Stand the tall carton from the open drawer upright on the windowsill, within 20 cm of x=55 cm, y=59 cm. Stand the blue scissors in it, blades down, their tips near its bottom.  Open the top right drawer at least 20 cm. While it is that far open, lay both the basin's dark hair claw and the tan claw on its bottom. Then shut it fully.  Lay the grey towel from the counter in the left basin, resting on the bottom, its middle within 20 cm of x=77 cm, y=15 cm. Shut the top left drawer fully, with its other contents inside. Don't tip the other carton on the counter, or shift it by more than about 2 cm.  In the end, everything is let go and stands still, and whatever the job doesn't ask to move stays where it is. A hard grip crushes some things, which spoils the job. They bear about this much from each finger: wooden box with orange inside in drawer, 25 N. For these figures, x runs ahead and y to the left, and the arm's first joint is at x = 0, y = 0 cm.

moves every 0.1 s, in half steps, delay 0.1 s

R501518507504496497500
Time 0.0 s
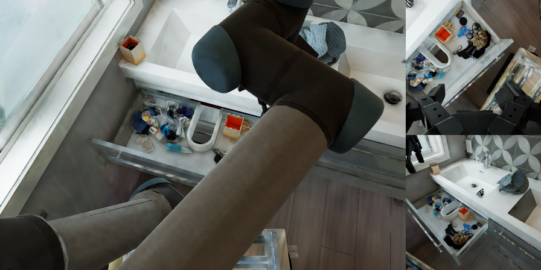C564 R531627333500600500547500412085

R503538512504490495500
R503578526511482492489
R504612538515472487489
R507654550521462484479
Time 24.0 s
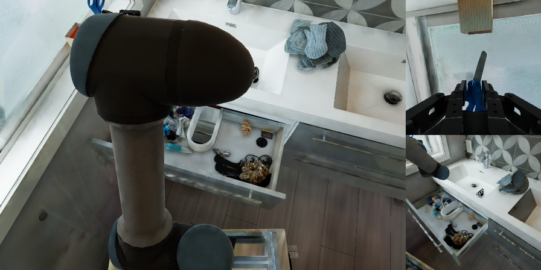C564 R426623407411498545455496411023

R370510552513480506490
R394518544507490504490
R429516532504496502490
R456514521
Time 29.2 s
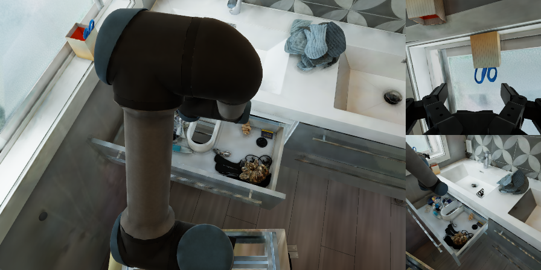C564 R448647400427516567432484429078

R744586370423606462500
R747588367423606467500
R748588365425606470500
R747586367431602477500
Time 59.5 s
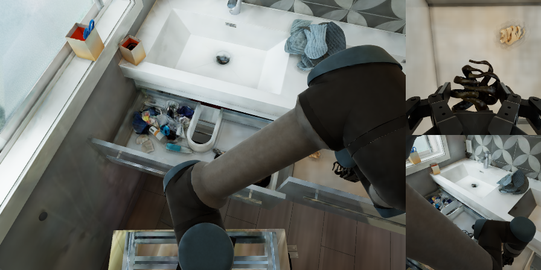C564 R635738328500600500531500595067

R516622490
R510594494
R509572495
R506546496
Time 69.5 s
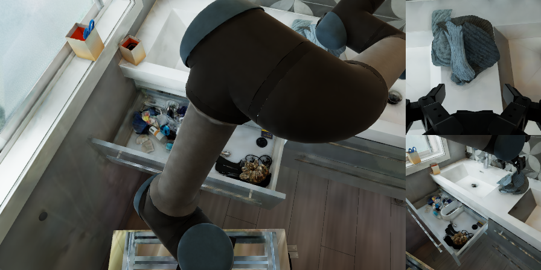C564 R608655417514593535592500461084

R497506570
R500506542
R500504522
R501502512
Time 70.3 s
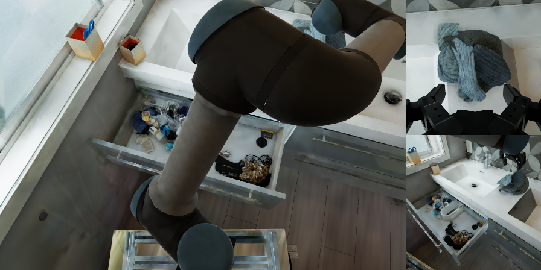C564 R608656426514593534592500461085

hold
R506516505504496506500
R514532511507492512500
R527558522514486522500
R536578531519480529500
R537588538521480530500
R534592541520482528500
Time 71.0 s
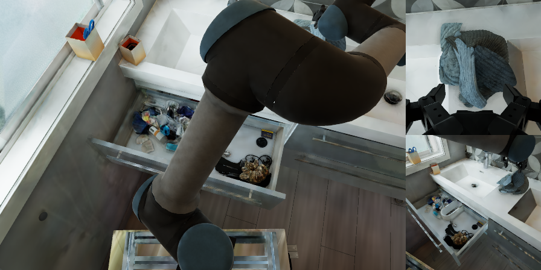C564 R611664429503592540594511468085

R523588540515488520500
R515582538510492512500
R508572535505496507500
R503564530
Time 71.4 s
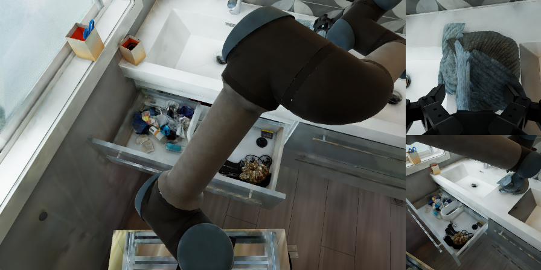C564 R613674434494589545594520473085

R502546523
R501528516
R499514511502500501460
R499506506502500501460
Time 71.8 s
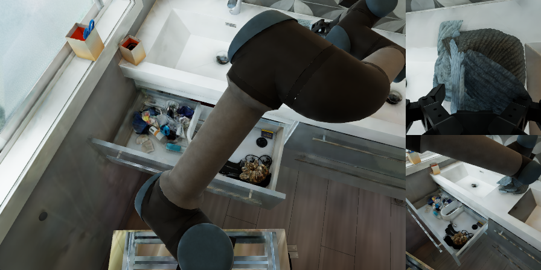C564 R613680436493589545594521473085

R500502504500500500460
hold
R497482501500500500460
R495466496500500500460
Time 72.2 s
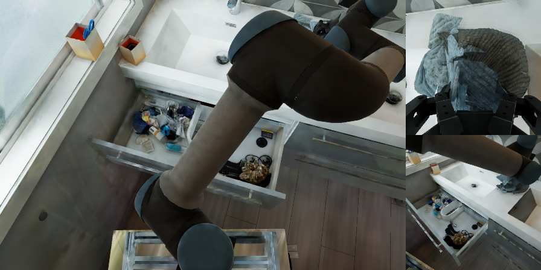C564 R614679437493589546594521473046

R489440490500500500460
R486412487500500500460
R468404475500500500460
R450404465
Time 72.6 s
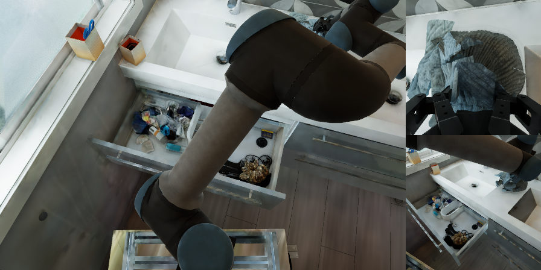C564 R612673436493589545594521473046

R436422458
R425440452
R433458459
R442470463
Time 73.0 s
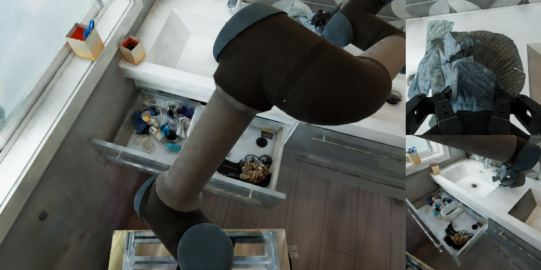C564 R605665432493589545594521473046

R454478471
R463482475
R475486483
R484488488
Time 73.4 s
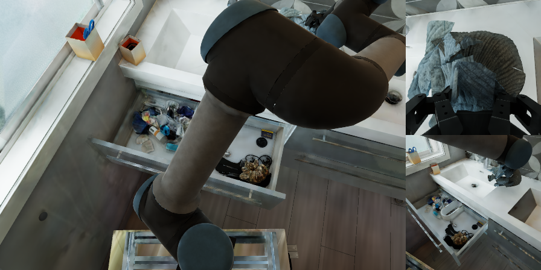C564 R600663428493589545594521473046

R490490493
R494492495
R495492496
R497492496
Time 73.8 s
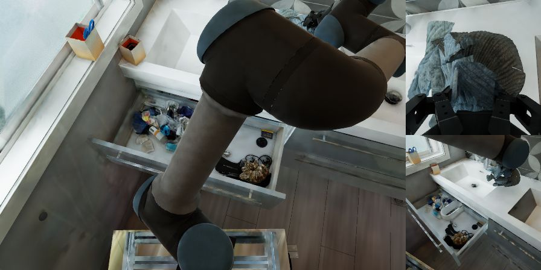C564 R599663428493589545594521473046

R499494497
R501496498
hold
hold
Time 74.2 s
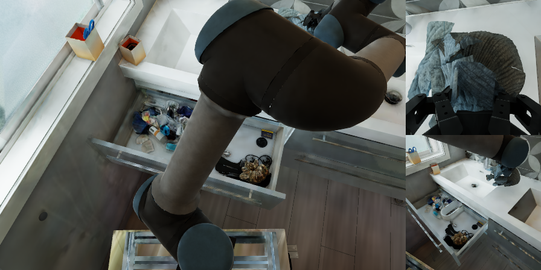C564 R598662427493589546594521473046

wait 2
R484504506
R466506510
R430508520
R397510528500502500490
R359514538
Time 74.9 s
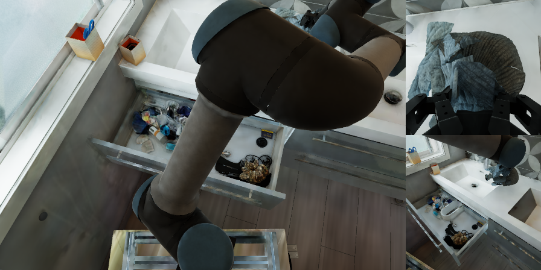C564 R593662429493589545594521473046

R331516545500504500490
R314518549
R303520553500504500490
R306532552500504500490
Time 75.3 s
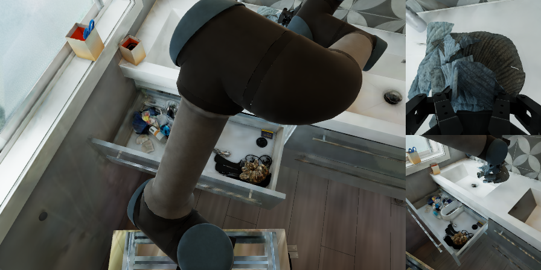C564 R573664434494589546594521472046

R311544550500504500490
R335576542
R358604535500504500490
R397636525
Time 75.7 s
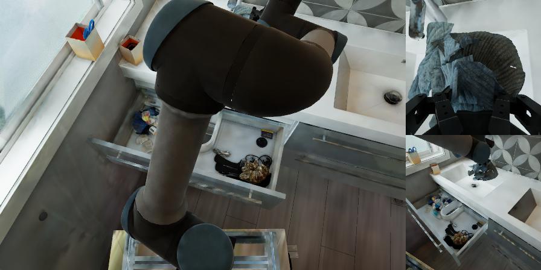C564 R552670440495589546593521471046

R428656516
R453666510
R469670505
R481656502
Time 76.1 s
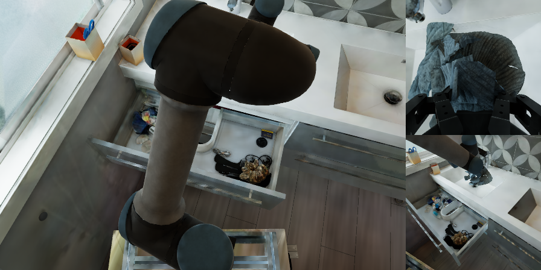C564 R544688443495589546593521470046

R487640500
R492616498
R494596499
R495568497
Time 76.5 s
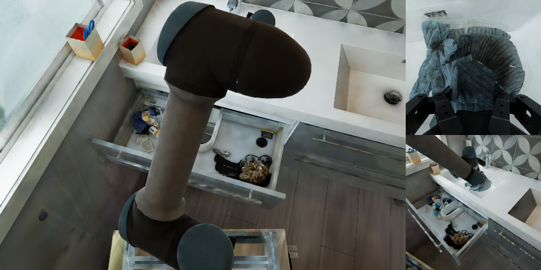C564 R543703443495589546593521470046

R495546497
R495530497
R496520498
R496516498
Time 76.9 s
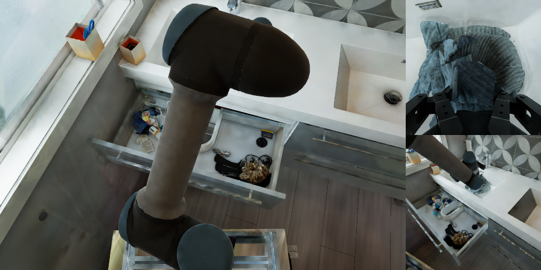C564 R542707443495589546593521470046

R497512496
R496508498
hold
hold
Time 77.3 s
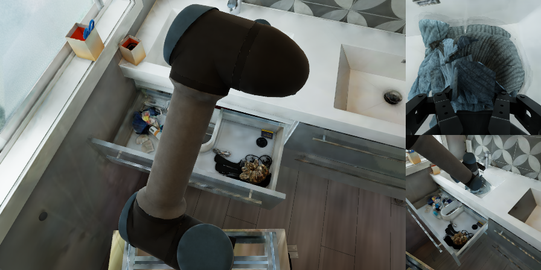C564 R542709443495589546593521470046

hold
hold
hold
R502496501500500500531
R502496501500500500531
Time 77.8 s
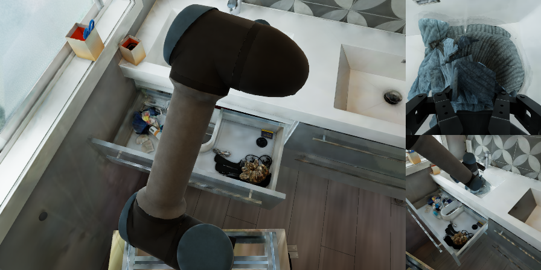C564 R542709443495589546593521470046

R502496501500500500531
R502496501503500499531
R503478490503500499524
R504460482503500499509
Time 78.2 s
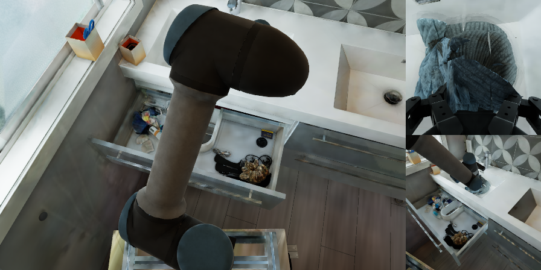C564 R542709443495589546593521469076

R504428464
R502402450
R481394433495500496500
R462394419492500494500
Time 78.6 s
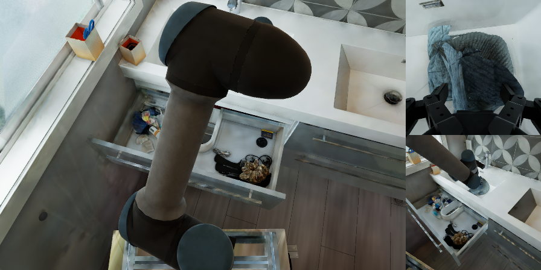C564 R542700438495589546593521470076

R425406403487500489491
R395416391482498487491
R366422373479498483485
R346428360476498481485
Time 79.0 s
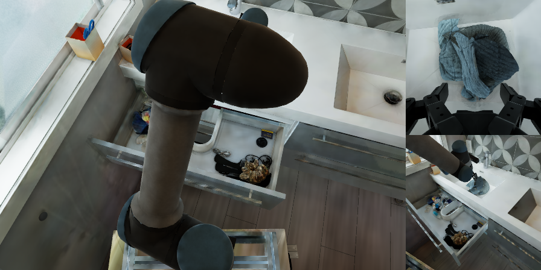C564 R532689427499591541594515469068

R337438345477498482489
R332450334477498482490
R335468322483498485493
R342484314486498489494
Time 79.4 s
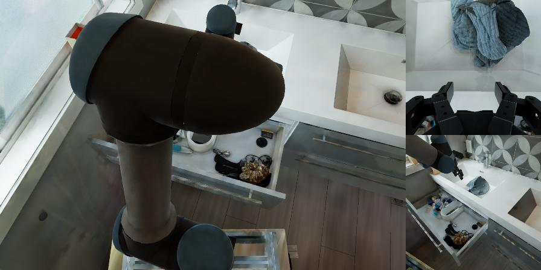C564 R512682408506595531595505469058

R348502306491500491500
R355516300495500496500
R360526298
R364532296
